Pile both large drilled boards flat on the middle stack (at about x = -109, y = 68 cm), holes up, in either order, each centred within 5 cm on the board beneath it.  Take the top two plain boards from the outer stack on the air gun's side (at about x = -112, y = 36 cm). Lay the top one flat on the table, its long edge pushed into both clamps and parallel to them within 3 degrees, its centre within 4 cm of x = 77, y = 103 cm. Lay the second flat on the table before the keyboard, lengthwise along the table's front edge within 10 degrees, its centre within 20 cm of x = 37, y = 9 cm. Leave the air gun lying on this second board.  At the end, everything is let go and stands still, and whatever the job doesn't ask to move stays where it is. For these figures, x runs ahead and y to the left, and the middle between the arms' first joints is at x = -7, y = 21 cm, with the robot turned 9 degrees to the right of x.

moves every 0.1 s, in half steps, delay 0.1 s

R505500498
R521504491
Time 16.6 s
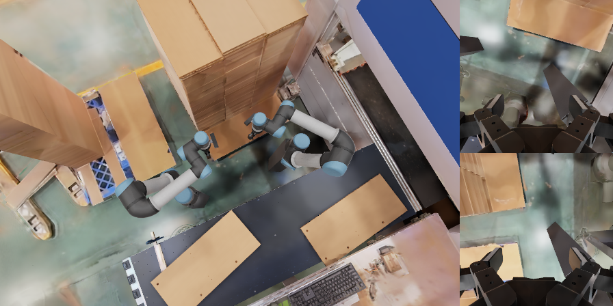C579 R457910336501600498534498406085 L541913364504600499574497567085

R543508479498502499500
R569512464496502498500
R589516448494504498500
R605522431493504497500
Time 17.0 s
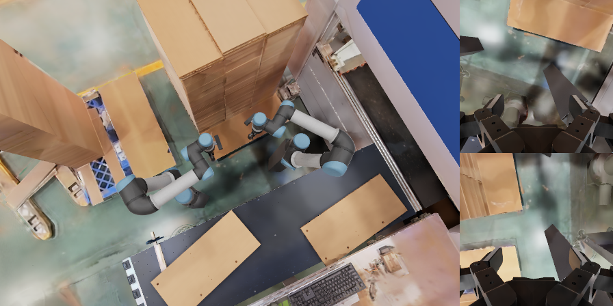C579 R466911331502600497533497406085 L541913364504600499574497567085

R616526410491504496500
R623528387490504498500
R623530363489506500500
R617532341488506504500
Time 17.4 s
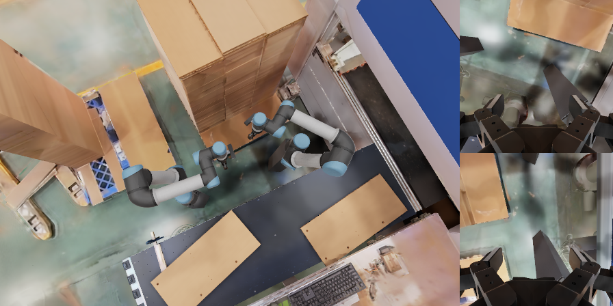C579 R487914314504600492530491405085 L541913364504600499574497567085

R606534319485506505500
R590534301486506507500
R568536286488508508500
R543536273489508511500
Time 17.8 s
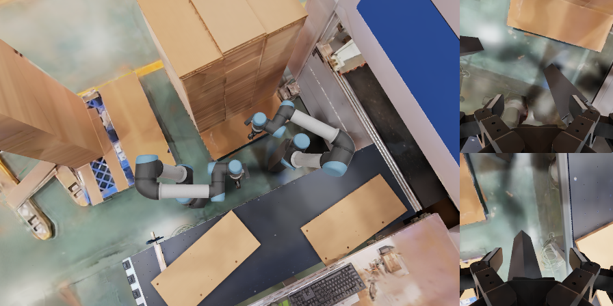C579 R505919286502599484527484405085 L541913364504600499574497567085

R518536267488508512500
R490536266489508515500
R464536270492508518500
R440534280494508519500
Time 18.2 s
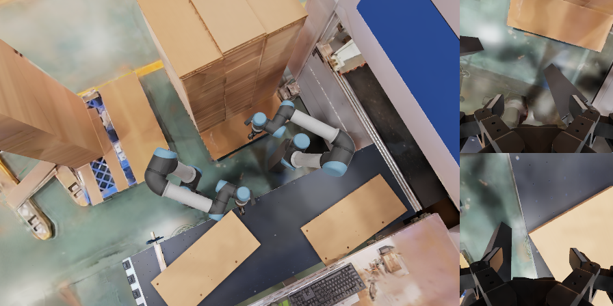C579 R509925239493597477523479405085 L541913364504600499574497567085

R420532297497508518500
R405530317499508517500
R397528337501508518500
R394526360501508518500
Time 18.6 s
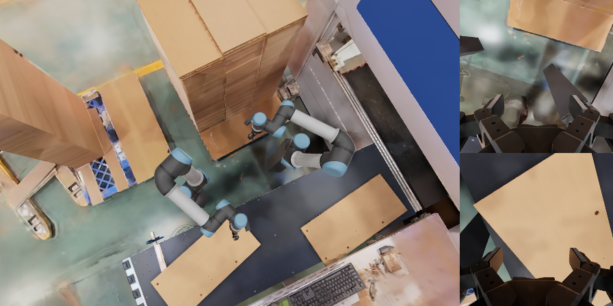C579 R498930206483595475521478405085 L541913364504600499574497567085

R395524384502508516500
R402522407504506512500
R416518430504504510500
R436514451505502509500
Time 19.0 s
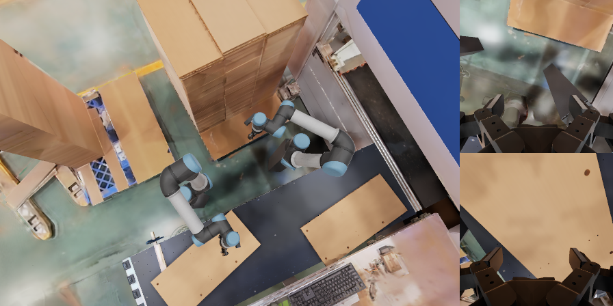C579 R479933182473593476518481404085 L541913364504600499574497567085

R459510474504502506500
R480508490
R494506500
R499504502
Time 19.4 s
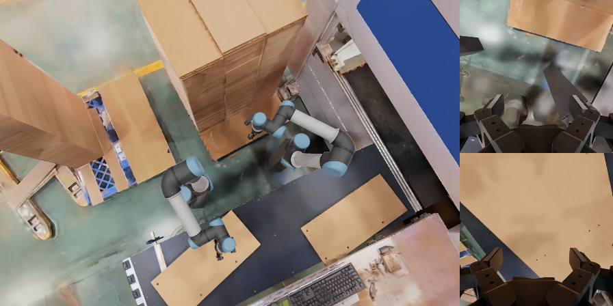C579 R471934176469593478517483403085 L541913364504600499574497567085

R499504502
R499504502
R497504501
hold
R499500493
R500498470502496501500
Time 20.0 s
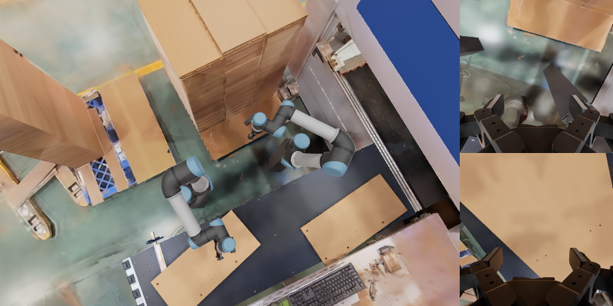C579 R471935176469593479517484403085 L541913364504600499574497567085

R496496433503492499500
R489496396504488500500
R479498363506486500500
R467502336508482501500
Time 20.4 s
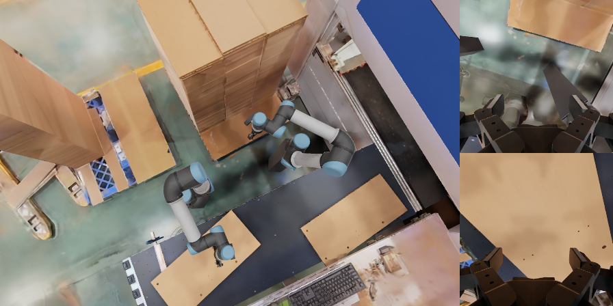C579 R469934163470593479523486404085 L541913364504600499574497567085

R448508313508478501500
R426518298506476500500
R404528290506476502500
R380540289506474502500
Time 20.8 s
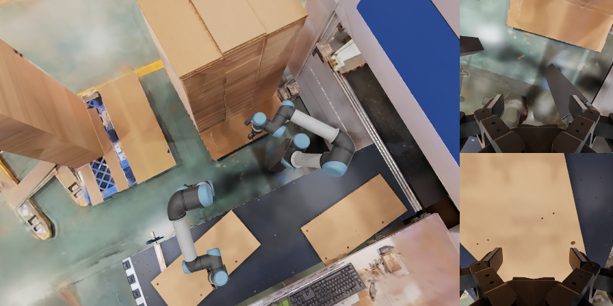C579 R459937129472594480536491407085 L541913364504600499574497567085

R361548294507474503500
R343558306505474504500
R331562325505476504500
R325568349504476506500
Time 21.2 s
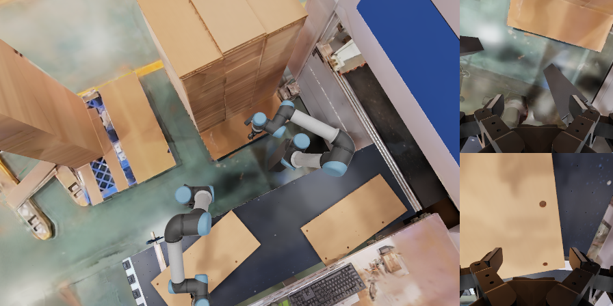C579 R433946092473594479550495414085 L541913364504600499574497567085

R331566371504478506500
R344564396502480505500
R366556422502484505500
R395544445501488503500
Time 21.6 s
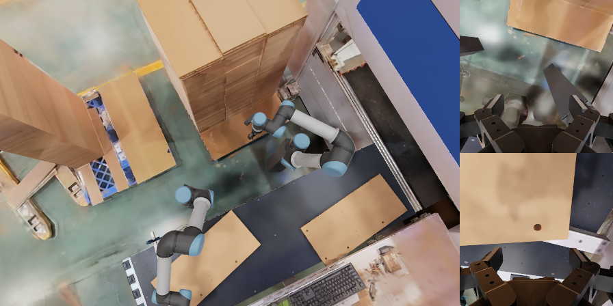C579 R403957069472593477562499421085 L541913364504600499574497567085

R435528468501492503500
R471512486
R493502495
hold
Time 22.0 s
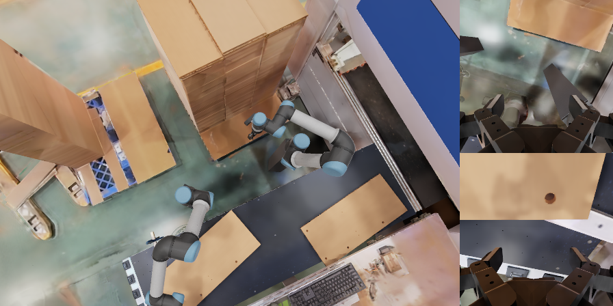C579 R392962064472593476565500424085 L541913364504600499574497567085

hold
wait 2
R502514501
R502524501
R503534503
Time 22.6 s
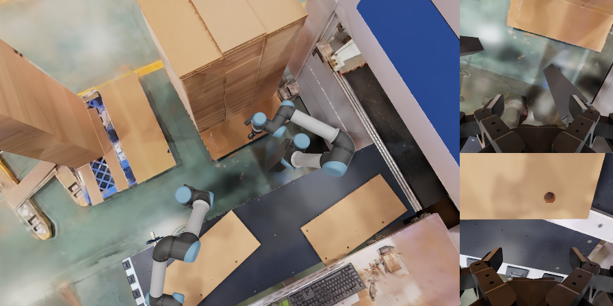C579 R392963064472593476565500424085 L541913364504600499574497567085

R504534502
R505536504
R506536502
R505528504
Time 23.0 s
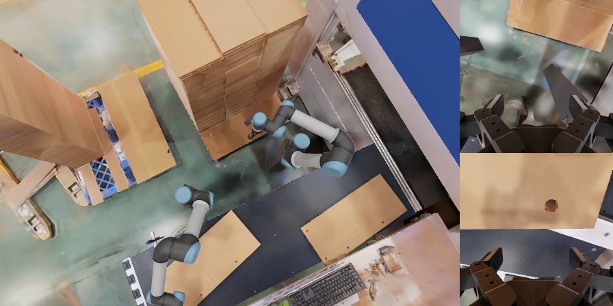C579 R392968064472593476565500424085 L541913364504600499574497567085

R508526506
R513528510
R513526510
R514516512
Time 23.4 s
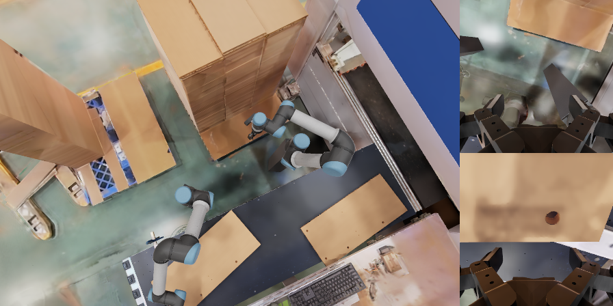C579 R393973065472593476565500424085 L541913364504600499574497567085

R516508513
R521504513
R523502512
R529500514
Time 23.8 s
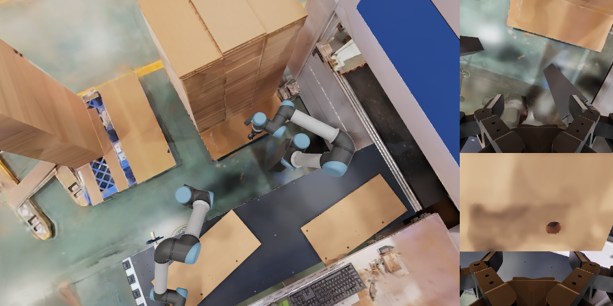C579 R396975067472593476565500424085 L541913364504600499574497567085

R532500516500496500500
R536498517
R536496517
R536496517500496500500
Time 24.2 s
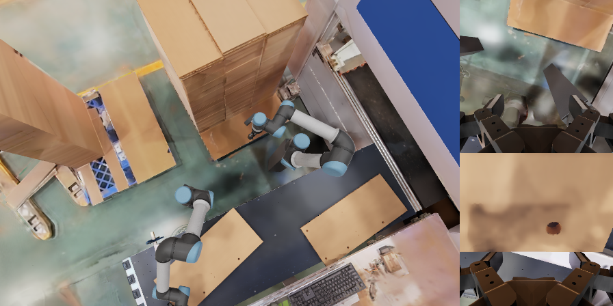C579 R400976069472593476566501425085 L541913364504600499574497567085

R536496517
R533494514
R532494516499498497500
R531494515498496499500
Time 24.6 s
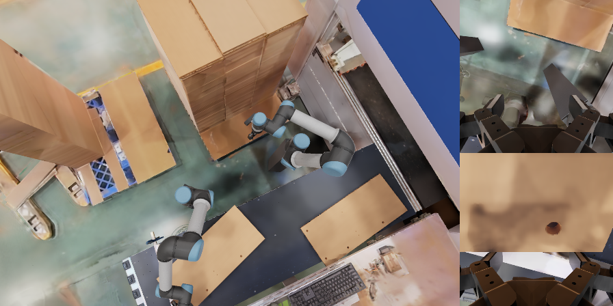C579 R406976072472593476568501426085 L541913364504600499574497567085

R534494518
R536494517500496500500
R536494517
R534494517500496500500
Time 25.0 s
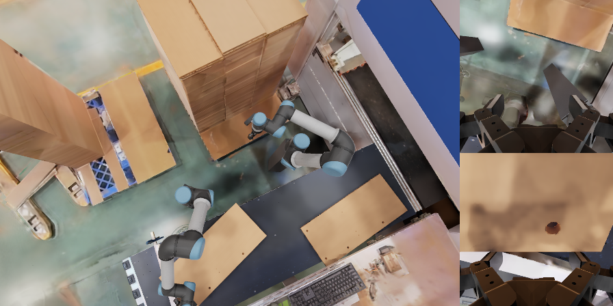C579 R411976075473593475569500428085 L541913364504600499574497567085

R534494518
R534494518500496500500
R534494518
R534494518500496500500
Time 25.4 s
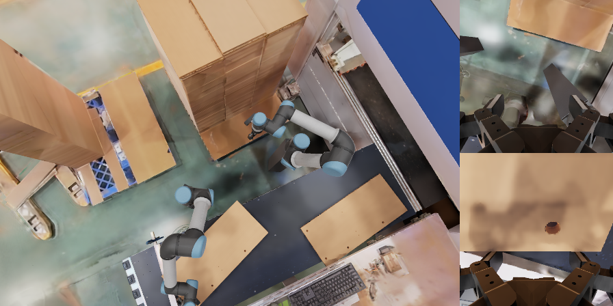C579 R416976078474593474570500429085 L541913364504600499574497567085

R535494521
R535494521500496500500
R533494520
R534494518498496499500
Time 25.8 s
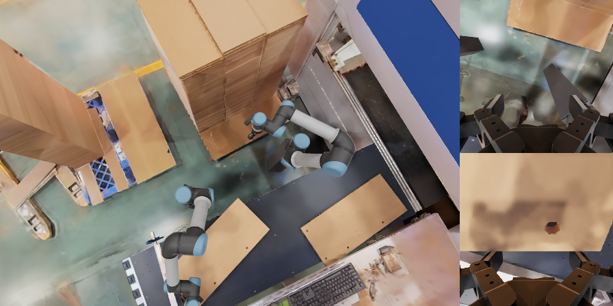C579 R421976081474593474571501430085 L541913364504600499574497567085

R534494518
R534494518500496500500
R517486507
R502478496
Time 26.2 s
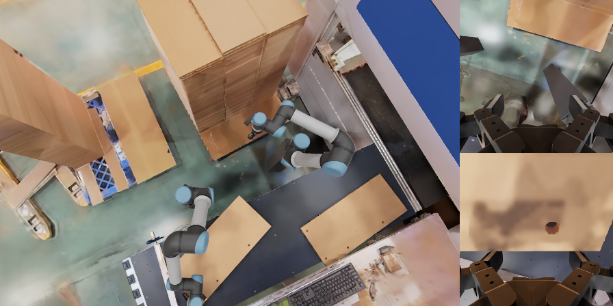C579 R426976084474593474572501431085 L541913364504600499574497567085

R495434491
R496398494
R498368495
R498370495
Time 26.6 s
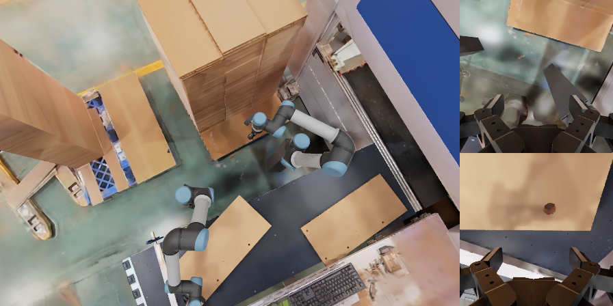C579 R425965083474593474573501431085 L541913364504600499574497567085

R498368495
R496370494
R497414497
R498458499
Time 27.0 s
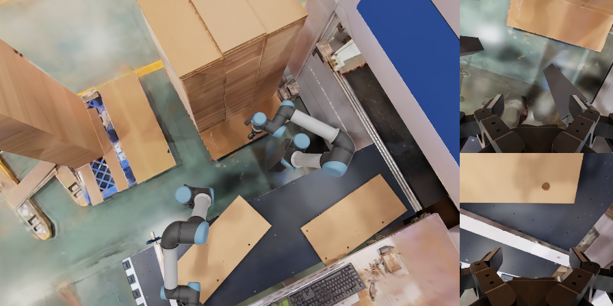C579 R425943082474593474573501431085 L541913364504600499574497567085

R499490502
R500490500
R500490500
R500494500
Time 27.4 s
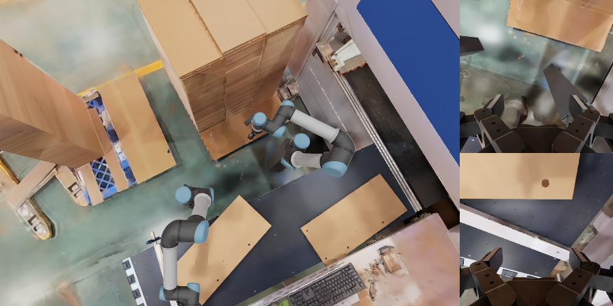C579 R424941082474593474573501431085 L541913364504600499574497567085

hold
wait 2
R498500506499502497500
R491504522500510496500
R481508544499520493500
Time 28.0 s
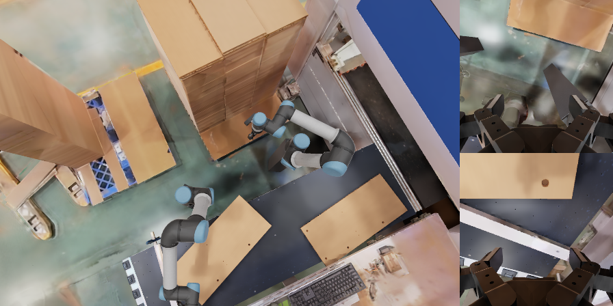C579 R424940082475593474572500431085 L541913364504600499574497567085

R473512569500532489500
R466516592501542487500
R464522613502552486500
R463528630502560486500
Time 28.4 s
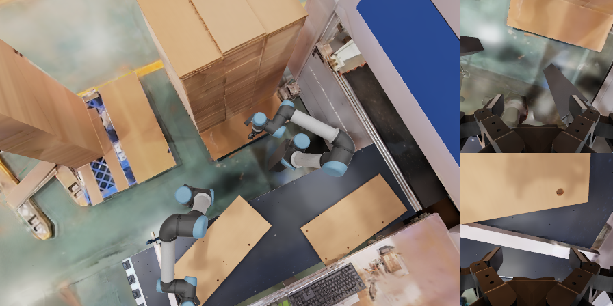C579 R419943096476595479556496417085 L541913364504600499574497567085

R466534644501564483500
R467538655501568483500
R475542663502570484500
R482546666504572486500
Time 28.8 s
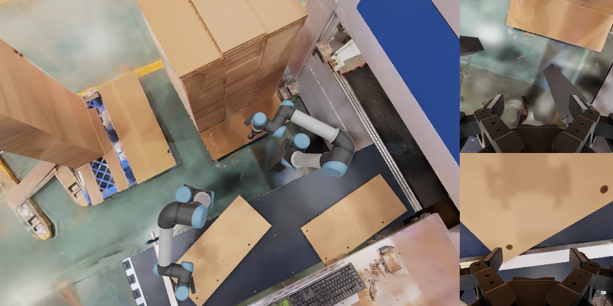C579 R414948118479597488524493403085 L541913364504600499574497567085

R491548666504572486500
R498550660503570488500
R505550649504566491500
R510548636505560493500
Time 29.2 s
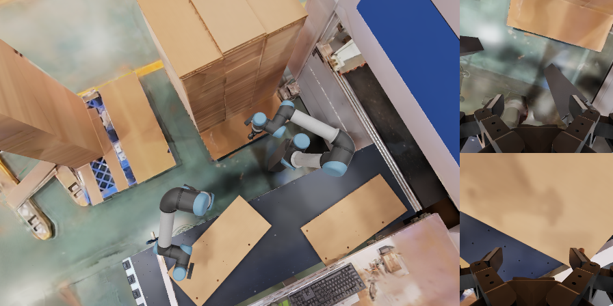C579 R412957152485599499473495404085 L541913364504600499574497567085

R513544620505552493500
R513538599504544495500
R510528574504532495500
R507518544503520497500
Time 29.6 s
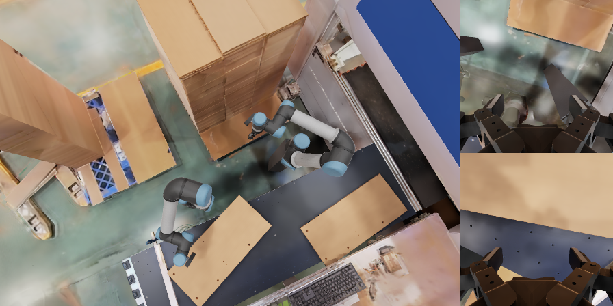C579 R414965173490599506444499417085 L541913364504600499574497567085

R505508519501508498500
R502504505
hold
hold
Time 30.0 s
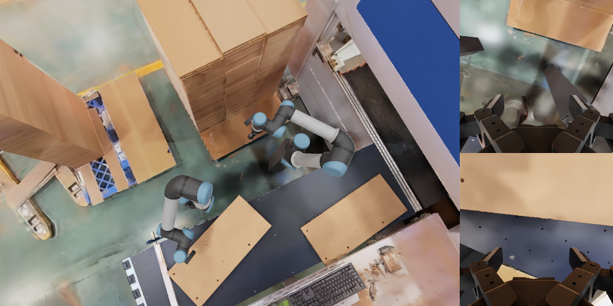C579 R414966177491599507439500421085 L541913364504600499574497567085

hold
L497504497498500499500
L491514485492504499500
L483530467484508498500
L475544446476512494500
L467558428469516491500
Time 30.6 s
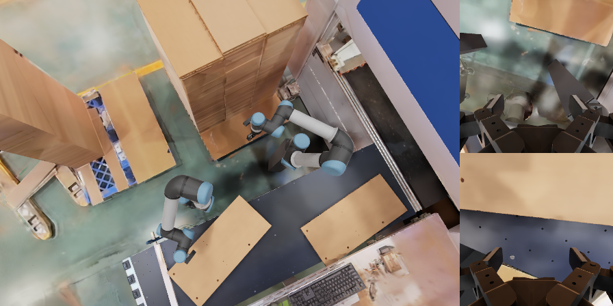C579 R414966177491599507439500421085 L539916360505600493576501565085

L464566411462520488500
L464572394455526483500
L464574379449530477500
L466574369447536471500
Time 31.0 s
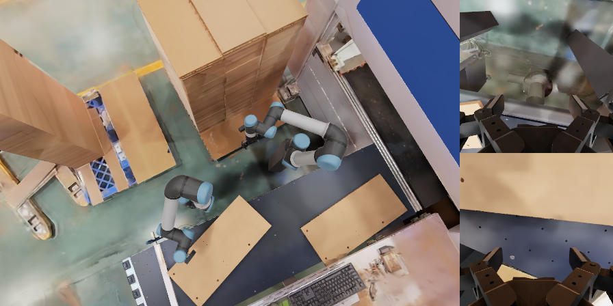C579 R414966177491599507439500421085 L533926347509595471583508555085

L469570361446540464500
L473564357444544457500
L476560355445544449500
L480554357446546443500
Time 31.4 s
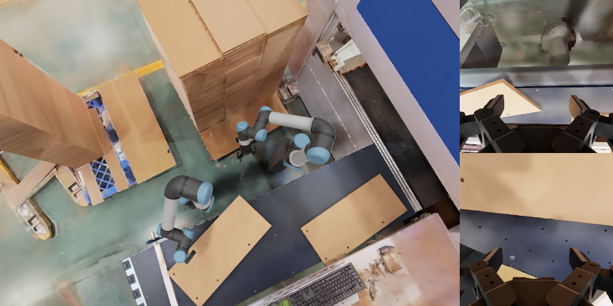C579 R414966177491599507439500421085 L528939322517577438595504530085

L479550363448548437500
L480546372451548432500
L480548383453546426500
L479548394456544423500
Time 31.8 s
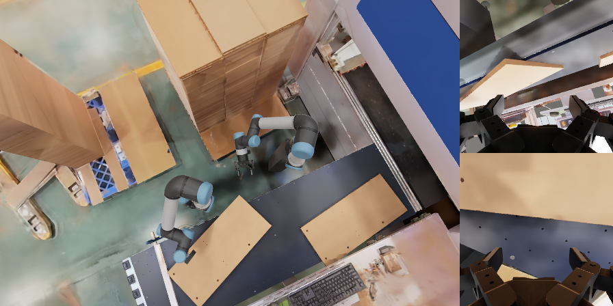C579 R414966177491599507439500421085 L523950294516540410594466502085

L480552407460544420500
L481556421465542423500
L485560433467540423500
L486564444472536427500
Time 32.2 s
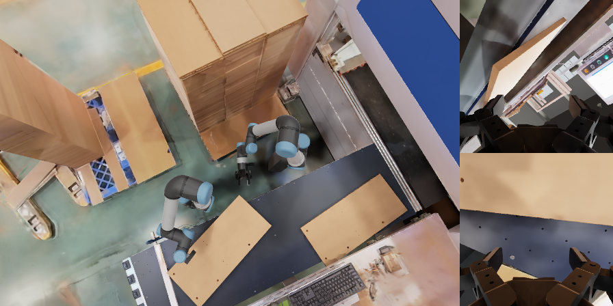C579 R414966177491599507439500421085 L519959278501511401566425493085

L488566456475534431500
L491566464479530437500
L496562472483526443500
L500558480485522453500
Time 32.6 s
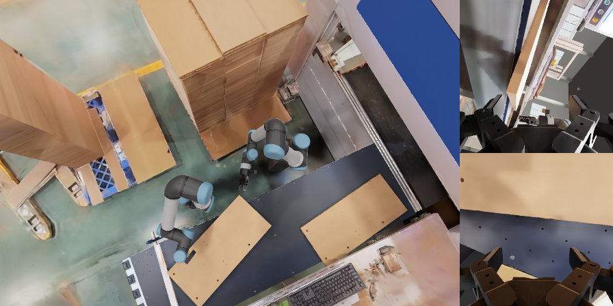C579 R414966177491599507439500421085 L517969271483499401531405495085

L501550487488518460500
L502538490490514472500
L502522494494508482500
L502510496499502493500
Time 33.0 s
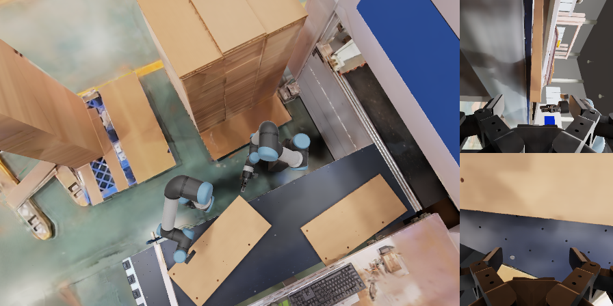C579 R414966177491599507439500421085 L517979268471497404505400501085

hold
hold
hold
hold
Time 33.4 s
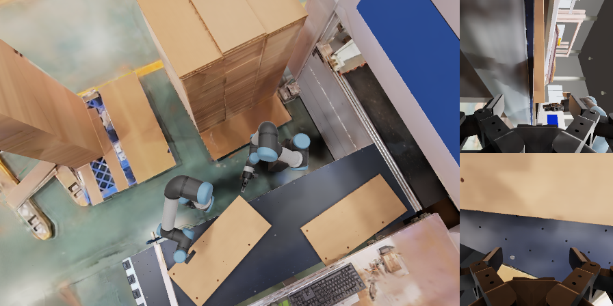C579 R414966177491599507439500421085 L517980268470498405502400502085

L496498488500500500460
L492496477500500500460
L491494470500500500460
L490494472499500502472
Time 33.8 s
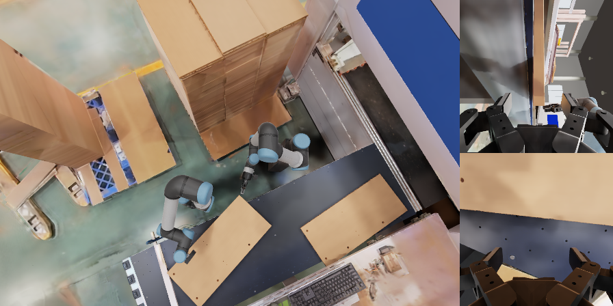C579 R414966177491599507439500421085 L517980265470498405501400502058

L491494475499500502488
L491494479
L494496482
L494496484
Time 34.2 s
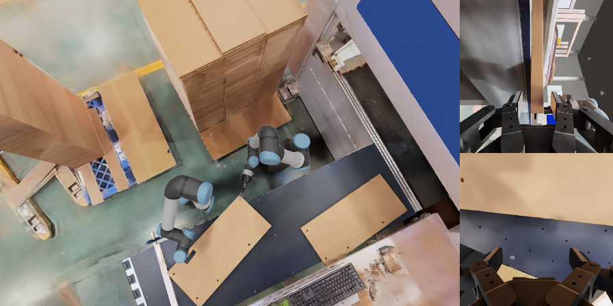C579 R414966177491599507439500421085 L515979261470497405502400502038

L494496484
L494498484
L493498486
L495498487
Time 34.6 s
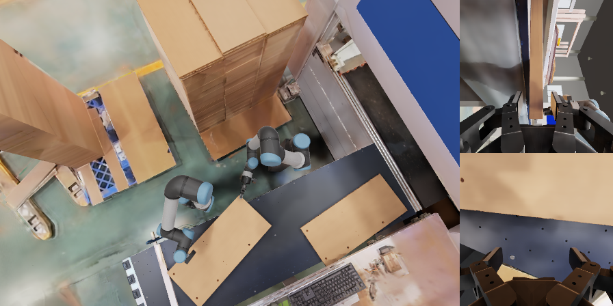C579 R414966177491599507439500421085 L515978258470497405502400502038

L494498489
L496500490
L495500491
L497500492
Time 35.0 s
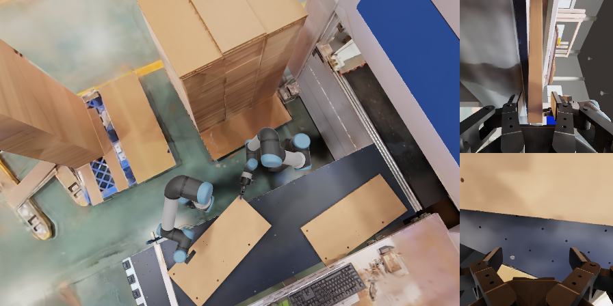C579 R414966177491599507439500421085 L514978256470497405502400502038

L497500492
L497500492
L499500493
L498500495
